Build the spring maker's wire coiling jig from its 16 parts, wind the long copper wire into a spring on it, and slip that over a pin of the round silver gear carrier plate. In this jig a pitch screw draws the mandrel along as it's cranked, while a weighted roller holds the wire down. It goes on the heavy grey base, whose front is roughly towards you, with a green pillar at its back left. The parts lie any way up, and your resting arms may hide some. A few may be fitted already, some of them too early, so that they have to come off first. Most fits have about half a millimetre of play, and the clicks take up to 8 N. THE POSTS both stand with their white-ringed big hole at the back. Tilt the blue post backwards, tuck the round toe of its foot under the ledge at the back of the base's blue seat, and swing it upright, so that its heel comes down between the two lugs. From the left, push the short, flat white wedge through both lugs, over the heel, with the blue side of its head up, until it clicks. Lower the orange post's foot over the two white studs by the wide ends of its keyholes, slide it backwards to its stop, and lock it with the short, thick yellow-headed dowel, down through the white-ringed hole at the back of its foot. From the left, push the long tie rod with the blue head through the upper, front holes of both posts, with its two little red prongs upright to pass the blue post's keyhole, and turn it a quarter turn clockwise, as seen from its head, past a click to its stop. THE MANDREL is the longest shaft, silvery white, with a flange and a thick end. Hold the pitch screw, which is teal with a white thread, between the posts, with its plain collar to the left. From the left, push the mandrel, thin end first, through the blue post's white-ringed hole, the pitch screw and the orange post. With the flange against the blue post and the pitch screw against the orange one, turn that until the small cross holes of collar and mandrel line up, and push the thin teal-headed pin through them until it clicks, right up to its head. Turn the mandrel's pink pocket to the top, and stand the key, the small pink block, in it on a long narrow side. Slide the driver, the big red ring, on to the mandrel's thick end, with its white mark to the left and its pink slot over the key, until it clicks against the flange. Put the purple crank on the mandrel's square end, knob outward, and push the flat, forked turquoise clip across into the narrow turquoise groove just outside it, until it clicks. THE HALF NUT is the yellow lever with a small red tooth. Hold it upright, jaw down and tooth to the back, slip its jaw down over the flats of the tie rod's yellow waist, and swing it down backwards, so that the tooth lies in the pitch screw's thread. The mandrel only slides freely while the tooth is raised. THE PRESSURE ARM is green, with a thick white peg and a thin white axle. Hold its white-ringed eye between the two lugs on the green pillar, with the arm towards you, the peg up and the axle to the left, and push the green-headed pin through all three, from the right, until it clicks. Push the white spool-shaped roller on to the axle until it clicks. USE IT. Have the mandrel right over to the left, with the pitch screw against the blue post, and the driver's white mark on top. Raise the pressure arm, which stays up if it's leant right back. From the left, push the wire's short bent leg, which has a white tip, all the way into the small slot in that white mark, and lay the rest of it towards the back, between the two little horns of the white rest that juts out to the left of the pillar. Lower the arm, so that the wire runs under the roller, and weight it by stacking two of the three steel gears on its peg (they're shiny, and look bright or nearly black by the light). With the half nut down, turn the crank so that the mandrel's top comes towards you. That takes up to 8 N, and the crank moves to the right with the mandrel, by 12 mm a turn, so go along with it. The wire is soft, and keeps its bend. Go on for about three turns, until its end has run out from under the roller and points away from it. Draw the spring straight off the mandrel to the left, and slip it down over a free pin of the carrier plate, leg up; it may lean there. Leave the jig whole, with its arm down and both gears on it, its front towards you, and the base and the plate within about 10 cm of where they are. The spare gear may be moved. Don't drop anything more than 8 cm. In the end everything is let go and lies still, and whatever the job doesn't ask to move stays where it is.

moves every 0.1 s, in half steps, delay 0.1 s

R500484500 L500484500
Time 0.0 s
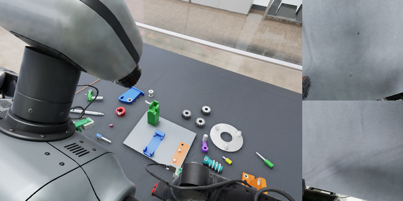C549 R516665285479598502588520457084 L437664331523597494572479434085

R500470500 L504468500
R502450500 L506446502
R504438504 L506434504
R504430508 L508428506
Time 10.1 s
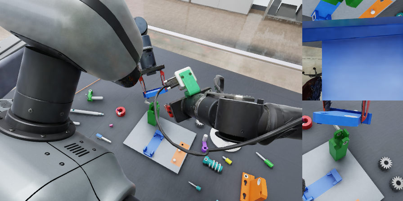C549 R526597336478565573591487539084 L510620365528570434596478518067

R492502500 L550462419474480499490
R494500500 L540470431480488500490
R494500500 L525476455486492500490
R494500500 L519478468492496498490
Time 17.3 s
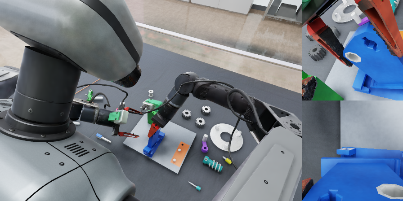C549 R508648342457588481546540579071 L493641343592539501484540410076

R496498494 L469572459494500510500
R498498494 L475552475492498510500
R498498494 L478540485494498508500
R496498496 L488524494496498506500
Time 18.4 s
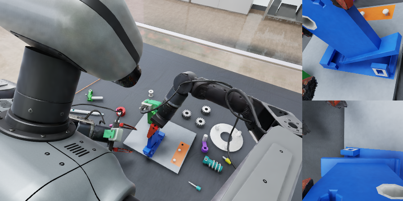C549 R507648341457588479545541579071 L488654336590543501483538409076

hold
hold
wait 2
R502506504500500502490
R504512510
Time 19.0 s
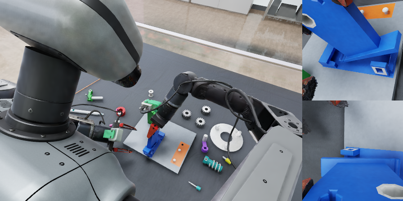C549 R507648341457588479545541579071 L488654336590543501483538409076

R512510518508504498490
R515506522516504492490
R516502518516502492490
R512500516512502494490
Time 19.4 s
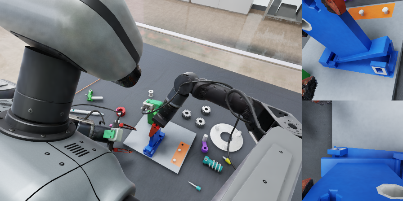C549 R509650344460590484546535581071 L488654336590544501483538409076

R508498510508504496490
R506496508504504498490
R506496506
R506496508
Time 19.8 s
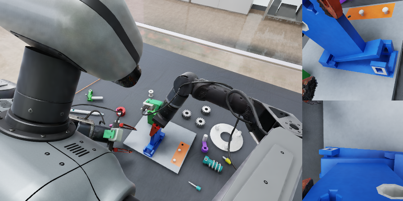C549 R509650345461591487547531583071 L488654336590544501483538409076

R504496506
R504496504
R504496504
R506496506
R506498506
R504498504
R504496504
R502502500508500496490
R500508496514500492490
R500512490522500487490
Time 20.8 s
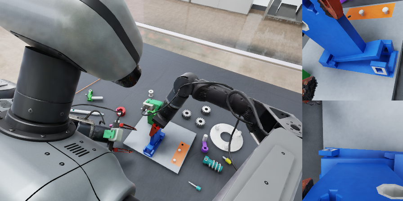C549 R509650345462592490548529583071 L488654336590544501483538409076

R498514484528498483490
R498516484530498481490
R496516484528498483490
R498514490522498487490
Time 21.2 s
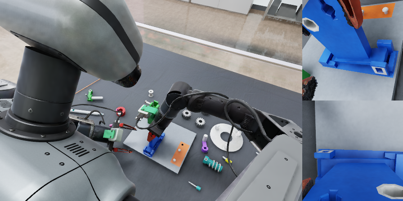C549 R507652341471596506550509586071 L488654336590544501483538409076

R500512494516498488490
R502508498508500492490
R506506500504500496490
R506506502
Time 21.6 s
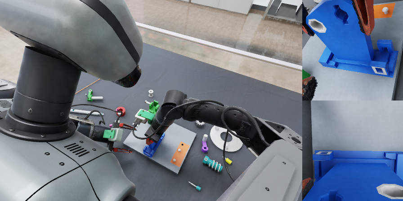C549 R507653340476596514550500586071 L488654336590544501483538409076

R506506502
R506506502
R506506502
R506506502
R506506502
R504504500
R504504500
R506504502
R506504502
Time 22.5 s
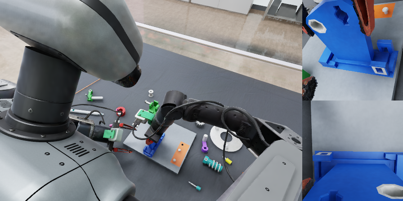C549 R507653340476596515550499587071 L488654336590544501483538409076

R506504502
R498498500 L484500508498502502460
R488492498500500502490 L470498513496504504460
R488492498500500502514 L437500528496504508465
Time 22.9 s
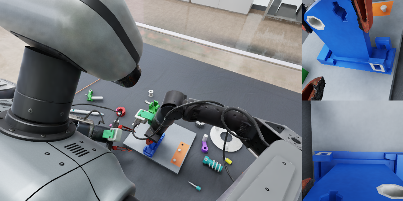C549 R507653340476596515550499587071 L487655336590544500482536409063

R490494498500498502508 L415496540494506512485
R490494498500498502506 L389500555492508518495
R484496490496498504500 L378500567492508520500
R490482488494500504500 L388498565494504520500
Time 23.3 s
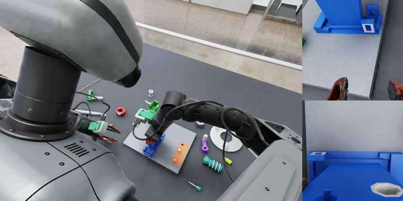C549 R507653341477596517550496586079 L469655341585552489472527408029

R496468484494500506500 L404498562494502518500
R504450486 L423498548494504514500
R508440486 L433498544494502514500
R506440488500498502500 L439500539492502514500
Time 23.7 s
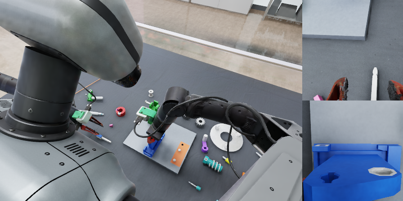C549 R509647340478596516551497586079 L451656348577561481464518409029

R502448488 L443502537492502514500
R498462488514488502500 L449508533492502514500
R494472488528480505500 L455510529494502514500
R489482474542474507500 L473516521494504514500
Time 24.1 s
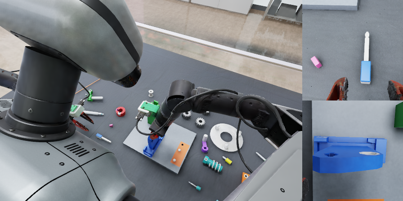C549 R511638340478595524546489588079 L441657353570566474459508409029

R487488464550472507500 L486520514494506514500
R481508444552474511500 L502524504494506510500
R478522435552478513500 L516526496496504506500
R474540423542486513500 L516516496
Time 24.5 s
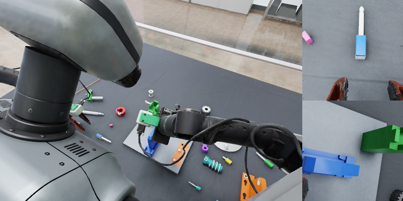C549 R510633338470576557529451582079 L437661355563571469456500410029

R468552417534492511500 L510506498
R462562417530496507500 L504502502
R460568415526500503500
R452572411522502497500
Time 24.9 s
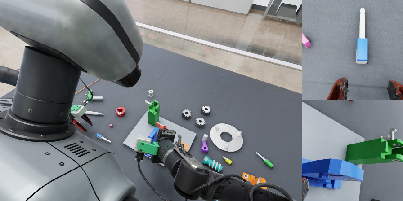C549 R507637330468552579525424560079 L438662354562571468456499410029

R444572409520500490500
R440570410518500482500
R442568415519500476500
R442558425513498478500
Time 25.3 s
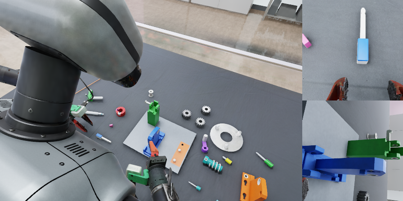C549 R503646318478535591511408538079 L438662354562571468455499411029

R446550433509496478500
R455532451504494486500
R463526463500494494500
R473514479
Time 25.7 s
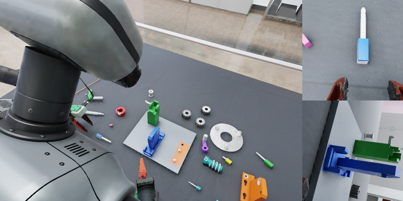C549 R498653308484530594494405529079 L438662354562571468455499411029

R476510487496496504500
R480504496496496506500
R482502498496496508500
R482502498498496508500
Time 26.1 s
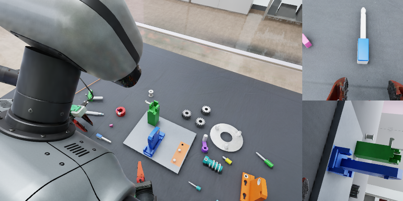C549 R497654307484530594492405529079 L438662354562571468455499411029

R482502498498496506500
R486502498
R492502498
R496500498
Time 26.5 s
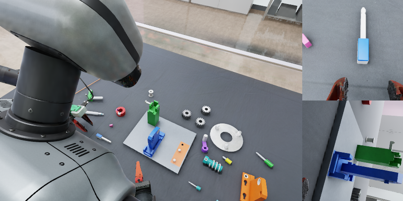C549 R496654307483530594493405529079 L438662354562571468455499411029

hold
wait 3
L510506496
L518514492
L530526485500504498500
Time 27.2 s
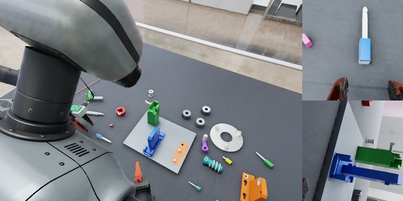C549 R495654307482530594494405529079 L439663355562572469456499410029

L537534479
L537532479
L530526481
L520518486
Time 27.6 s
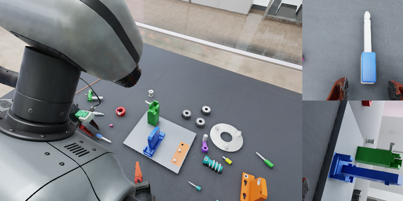C549 R495654307482530594494405530079 L445669352562572468454500411029

L516514488
L510508492
L504502494
L500500498498500498471
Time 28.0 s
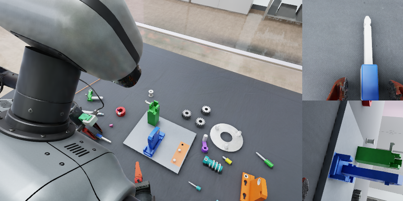C549 R495654307482530594494405530079 L448671350562572467454500411029

L500500500498500498471
L500500500498498500484
L500500498500498500489
L500500498500500500489
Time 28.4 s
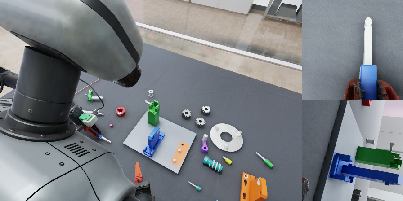C549 R495654307482530594494405530079 L448671351562571467454499411012

L498500496500502500489
hold
hold
hold
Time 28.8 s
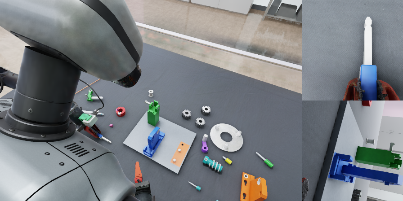C549 R495654307482530594494405530079 L448671350562571468454500411012

hold
L498480500
L498462502498498500490
L514450500
L528450505504502498490
L558466499506504498490
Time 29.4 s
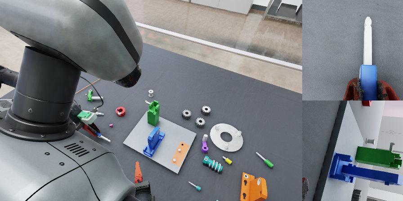C549 R495654307482530594494405530079 L448666349562571466455497411012

L584484498
L616500483502506496490
L633510475502506494490
L623514473502506494490
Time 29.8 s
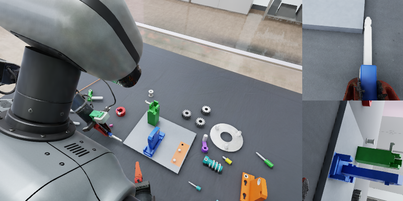C549 R495654307482530594494405530079 L463665348561572467455497411011

L605510471502506496490
L571506476
L551502479
L526500489
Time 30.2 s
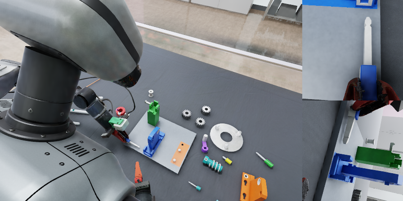C549 R495654307482530594494405530079 L480667342561571466453498412011

L510500498
L504500506
L504498506
L504498504
L504498504
L502498502
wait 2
L508494502496502498490
L516488502494506498490
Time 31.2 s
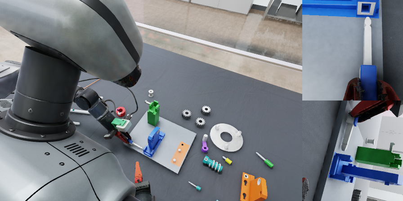C549 R495654307482530594494405530079 L481668342561571466453499412011

L520490502
L518494500500500498490
L514498494
L512498494
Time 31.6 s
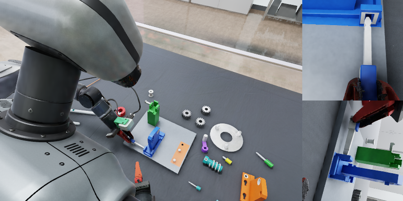C549 R495654307482530594494405530079 L484667342561571464451497413011

L508498496
L506498498
L504498500
L504498500
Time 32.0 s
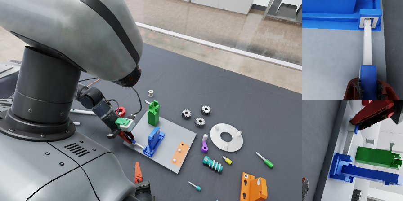C549 R495654307482530594494405530079 L485667341560571463451497413011

hold
L504498502
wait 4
L512496490498500498490
L525496479
L531496477
L527498479
L524498481
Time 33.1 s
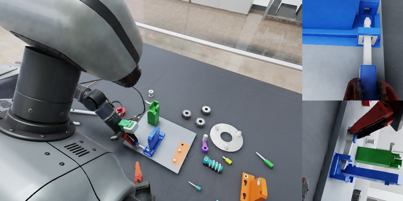C549 R495654307482530594494405530079 L489666338561570463451497413011

L526498481
L524498481
L522496483
L523492479496504496490
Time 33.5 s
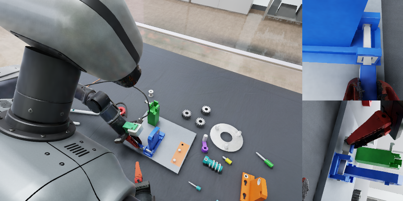C549 R495654307482530594494405530079 L493667336561570463452496413011

L521486477494506494490
L521482473494506492490
L527476467494506490490
L525476467494506490490
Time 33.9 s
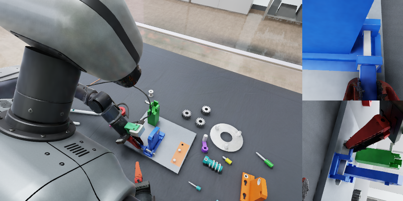C549 R495654307482530594494405530079 L494667335561570463451496413011

L525478469494506490490
L525478471494506490490
L525478469494506490490
L525478469494506490490
L525478469494506490490
L525478469494506490490
L525478467494506490490
L525478467494506490490
L525478469494506490490
R518500498496506504460 L508488486498502494490
R536498497494510508460 L490500504500498500490
R570494494490520512464 L492500504500498500514
R594492492486528514483 L494498504500498500508
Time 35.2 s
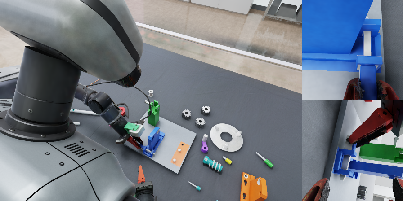C549 R498654306485533593501406533041 L494667335561570463451497413012

R620488491482538520494 L496498500500500500506
R636482489477546523500 L492500498
R646476488473552525500 L482488504
R648470490473556527500 L474476511
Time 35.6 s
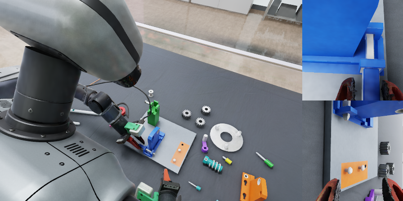C549 R520653303503547588529415544030 L495666336562569463452497413020

R646466492473556527500 L467470521502498498500
R648462496475558527500 L465470521
R640458501477556523500 L474474507502494482500
R634456505480552520500 L488474500503490468500
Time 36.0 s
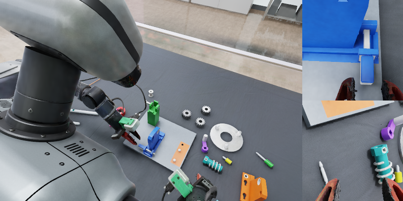C549 R543651298519570569568440542030 L491659338566566465452501412020

R626456509482550518500 L490480482503488462500
R628458511484550518500 L495480474503488460500
R626460511484554520500 L495482472503492468500
R626462509481558522500 L495486476501494476500
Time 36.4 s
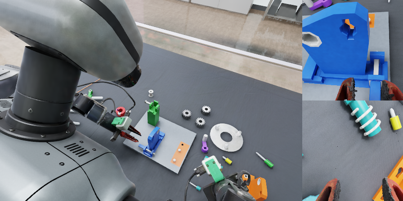C549 R562649296523586545589463526030 L493653337585546473462517409020

R618468511479558525500 L496490482500494484500
R612474513479560529500 L496494486500496492500
R598484512479560527500 L494500490
R586494508479556525500 L494502496
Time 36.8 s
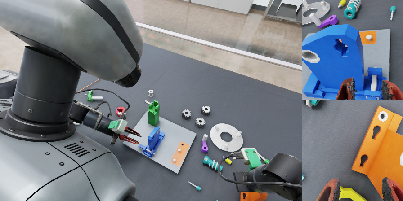C549 R582647294515597518599486492030 L493650334590536476467523408020

R556510507481544524500 L494504496
R536522507484534520500 L494504498
R516524506488522514500 L494504498
R506522508492516510500 L494504498
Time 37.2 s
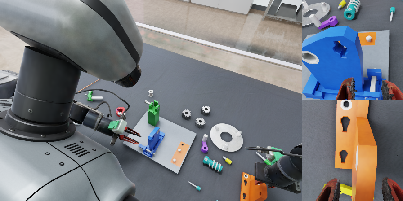C549 R592649294503600504594498465030 L493650334590536476467523408020

R498514504496508506500 L496504498
R498506502 L498504500
hold
hold
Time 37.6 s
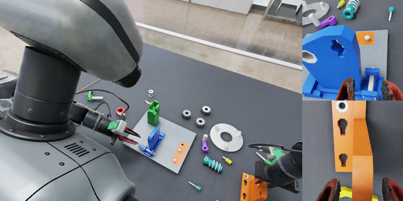C549 R593651294500600501592500460030 L493650334590536476467522408020

hold
R500514500
R502524500500500498500
R500542498
R498556498500498498500
R496554496
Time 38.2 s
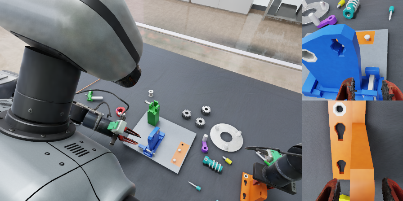C549 R593656294501600501592500460030 L492650334590536476467522408020

R494546496
R496532498
R498524498
R498514500
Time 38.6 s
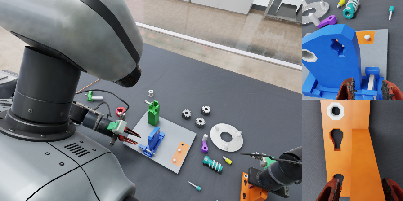C549 R593664294501600501592499460030 L492650334590536476467522408020

R500506500
R500500502502500500469
R500500502502500500469
R502500500500500500483
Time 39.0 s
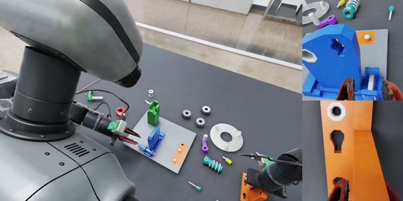C549 R593665294501600501592500460015 L492650334590536476467522408020

R500500500500500500487
R502500500500500498487
R502500500500500500487
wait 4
R500482498
R500464498
R494444504
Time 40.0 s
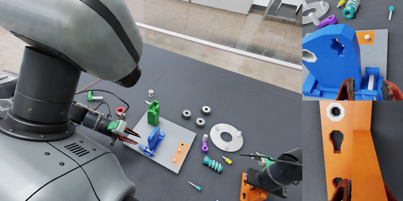C549 R592664294500600500592500460014 L492650334590536476467522408020

R490432512502502498490
R461432529502504498490
R439434543
R407444558504500498490
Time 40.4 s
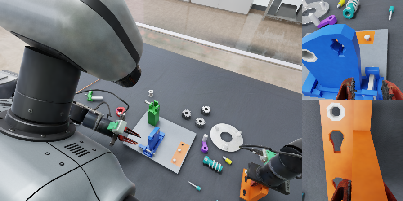C549 R588654295501600499590499456014 L492650334590536476467522408020

R386452571
R376466577504496498490
R372476579
R366492575502494500490
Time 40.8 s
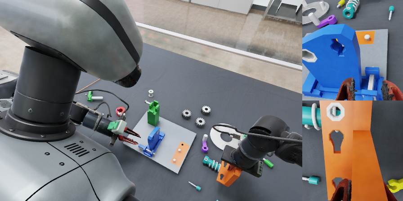C549 R568647306501600500587499451014 L492650334590536476467522408020

R362504573502494500490
R372518565502494500490
R381530557500494502490
R411540540
